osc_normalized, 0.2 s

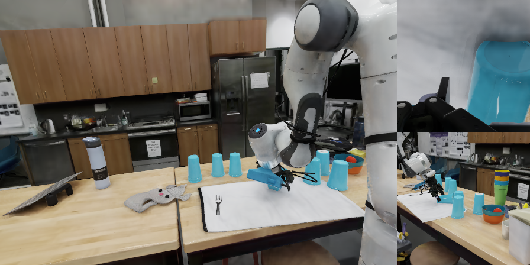R 471 -83 29, 27 -47 -84, 87 49 0, 88. Camera -204 439 494, 94 -24 -25, -27 -96 -9

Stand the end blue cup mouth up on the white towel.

[0.019, -0.019, 0.012, 0.188, 0.113, -0.005, -1.00]
